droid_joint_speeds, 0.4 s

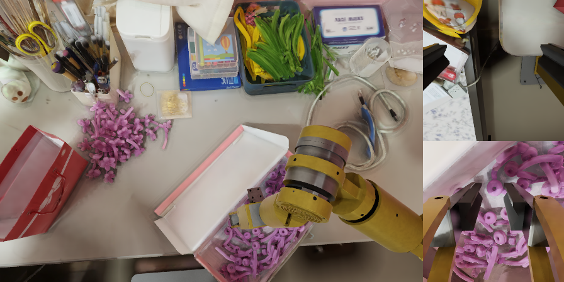R joints -41 75 46 -90 45 117 57, 355 -180 38, 0 0 -100, 11 -99 0, 25. L joints 34 50 -63 -114 -79 136 -68, 339 482 150, -3 0 -100, -3 -100 0, 91. Camera 332 -49 774, 28 -8 -96, -6 -100 6

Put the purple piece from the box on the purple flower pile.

[-0.03, 0.00, -0.01, 0.03, -0.02, -0.05, -0.02, 0.74, 0.00, 0.00, 0.00, 0.00, 0.00, 0.00, 0.00, 0.00]
